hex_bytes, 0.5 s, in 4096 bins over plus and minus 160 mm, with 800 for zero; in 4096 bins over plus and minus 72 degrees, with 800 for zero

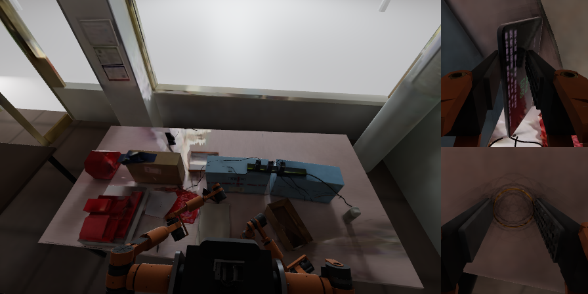R 156 1399 374, 0 100 -1, 98 0 20, 42. L -41 1364 702, -2 96 29, -51 24 -83, 23. Camera 1419, 0 75 66, 100 1 0

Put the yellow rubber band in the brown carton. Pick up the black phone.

7C29B32448017FE7A39AC7EA90E7817FF800800FFF
